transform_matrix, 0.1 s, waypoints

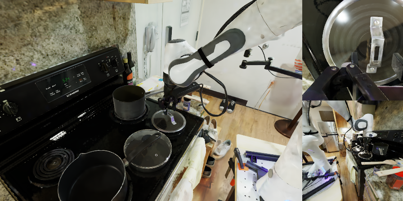R 499 -141 132, 1 0 -100, 52 85 1, 52. Camera 329 504 652, 32 -76 -57, -92 -39 0
matrix: -0.851 0.525 0.009 0.499 0.525 0.851 0.005 -0.141 -0.005 0.009 -1.000 0.132; gripper: 0.052

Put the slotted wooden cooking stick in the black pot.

matrix: -0.876 0.480 0.045 0.472 0.480 0.877 -0.010 -0.193 -0.044 0.013 -0.999 0.182
